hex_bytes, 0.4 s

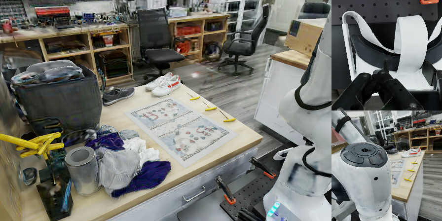R 558 571 586, -22 97 -12, -48 0 88, 55. Camera 657, 0 53 85, 100 0 0

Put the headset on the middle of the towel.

8078087FB8008008005F7
